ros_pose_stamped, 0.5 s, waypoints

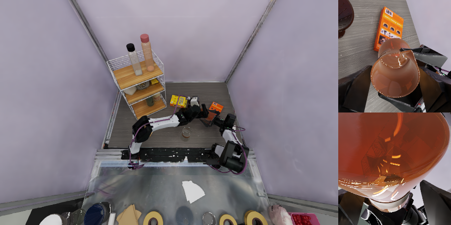R 268 -236 155, 69 67 -27, -66 44 -61, 86. L 277 -217 184, 67 -63 -39, -34 -73 60, 73. Camera -155 16 951, 49 2 -87, 0 -100 -2
right_pose: {position: {x: 0.2675, y: -0.2361, z: 0.1546}, orientation: {x: -0.530, y: 0.594, z: 0.026, w: 0.604}}
right_gripper: {position: 0.0862}
left_pose: {position: {x: 0.2772, y: -0.2173, z: 0.1840}, orientation: {x: 0.834, y: -0.021, z: 0.412, w: 0.368}}
left_gripper: {position: 0.0726}

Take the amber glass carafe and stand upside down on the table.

right_pose: {position: {x: 0.2773, y: -0.2442, z: 0.1545}, orientation: {x: -0.529, y: 0.599, z: -0.007, w: 0.600}}
left_pose: {position: {x: 0.2772, y: -0.2176, z: 0.1867}, orientation: {x: 0.832, y: -0.022, z: 0.412, w: 0.370}}
left_gripper: {position: 0.0317}
